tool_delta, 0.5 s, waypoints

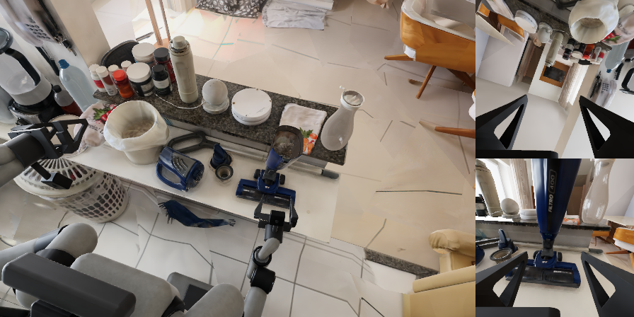R 129 855 370, 16 -4 99, 99 -2 -16, 90. L -378 488 392, 30 37 88, -92 34 18, 89. Camera 999, 0 85 53, 100 0 0

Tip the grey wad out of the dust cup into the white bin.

R484474502495496515499 L500500500500500500501
